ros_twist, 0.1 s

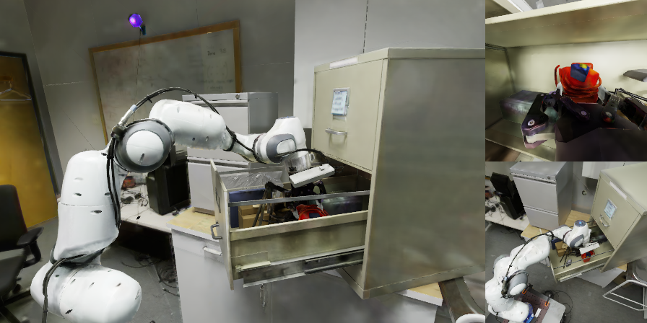R 607 -291 259, 11 -20 -97, -67 71 -22, 80. Camera -192 -533 662, 82 52 -25, 53 -85 -3

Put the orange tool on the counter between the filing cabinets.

twist: {linear: {x: 0.003, y: -0.001, z: -0.026}, angular: {x: -0.01, y: 0.02, z: -0.02}}
gripper: {position: 0.079}
